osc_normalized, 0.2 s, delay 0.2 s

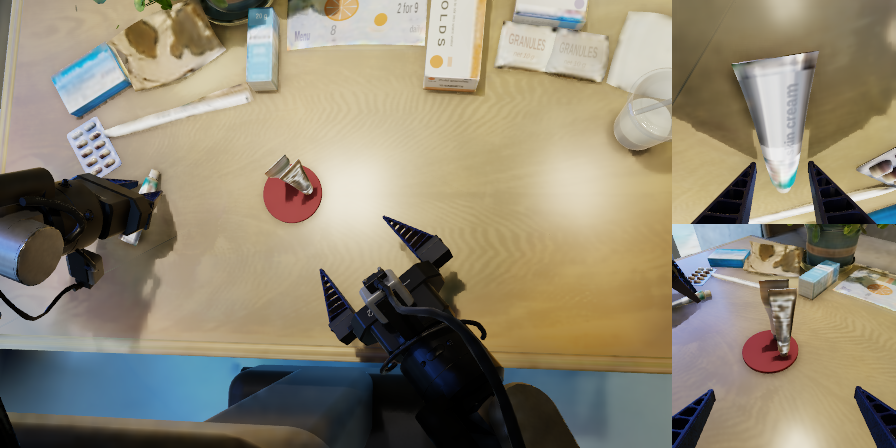R 221 -131 104, 72 60 -35, 65 -76 0, 102. L 316 196 17, 31 -13 -94, 37 93 0, 41. Camera 154 -207 846, 13 13 -98, 1 -99 -13

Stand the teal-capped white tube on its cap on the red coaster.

[0.000, 0.000, 0.000, 0.000, 0.000, 0.000, -0.99, -0.001, 0.001, -0.002, -0.006, -0.001, -0.005, 0.43]
